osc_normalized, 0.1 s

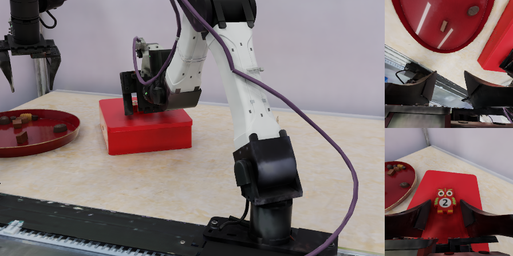R 434 83 85, 75 64 -19, 65 -76 0, 80. L 245 267 167, 17 16 -97, 65 -76 -1, 75. Camera -683 -397 435, 90 28 -32, 30 -95 0

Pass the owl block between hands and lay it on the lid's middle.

[-0.056, -0.044, 0.036, 0.005, -0.005, 0.000, -0.80, 0.000, 0.000, 0.000, 0.000, 0.000, 0.000, -0.71]
